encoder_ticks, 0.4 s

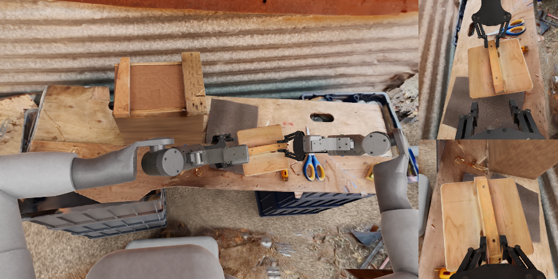R joints 22 76 -22 -81 29 -20 75, 418 -342 136, 25 71 -66, 93 2 37, 20. L joints -84 24 89 -109 -63 39 2, 391 -178 183, 32 -76 -56, -92 -10 -39, 48. Camera 118 -10 889, 39 -13 -91, -6 -99 12
2295,2908,1795,1129,2383,1823,2896,20,1093,2320,3062,802,1329,2490,2070,48

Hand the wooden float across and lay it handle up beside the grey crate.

2396,2903,1707,1093,2369,1837,2905,0,1110,2295,3062,832,1341,2487,2067,47
